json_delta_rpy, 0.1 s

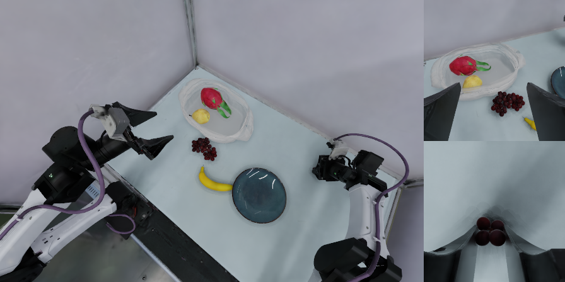R 579 -250 21, 43 37 -82, 64 -77 -1, 32. L 254 264 323, 96 -28 0, -28 -96 -6, 88. Camera 149 1 751, 33 25 -91, 60 -80 0

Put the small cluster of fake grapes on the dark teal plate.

{"right": {"position": {"x": -10.1, "y": 2.6, "z": 2.7}, "rotation": {"roll": -0.1, "pitch": 0.4, "yaw": 0.4}, "grip": 0.00}}
